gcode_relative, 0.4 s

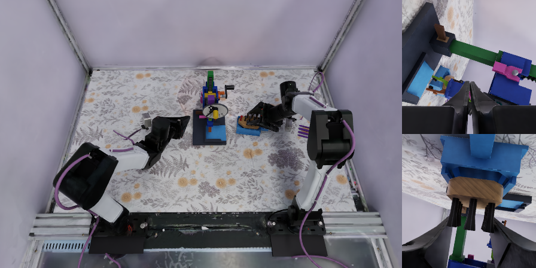R 409 -192 73, 24 47 -85, -97 18 -18, 46. L 369 77 136, 88 -30 -35, 36 -3 93, 2. Camera -192 20 958, 51 0 -86, -1 -100 0

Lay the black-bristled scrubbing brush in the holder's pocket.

T1 G91 G1 X0.2 Y-0.1 Z-6.6 A0.0 B0.0 C0.0 S35.1
T2 G91 G1 X0.0 Y0.0 Z0.0 A0.0 B0.0 C0.0 S1.7
